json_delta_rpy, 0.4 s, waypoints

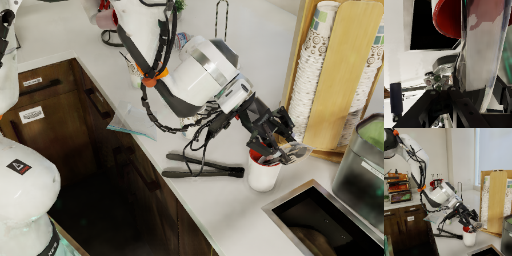R 531 -271 162, 10 -83 -55, 99 1 16, 44. Camera -74 -494 768, 56 50 -66, 66 -75 0

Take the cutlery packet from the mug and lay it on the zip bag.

{"arm": {"position": {"x": -8.4, "y": -32.6, "z": 107.4}, "rotation": {"roll": 2.1, "pitch": 0.4, "yaw": -0.7}, "grip": 0.04}}
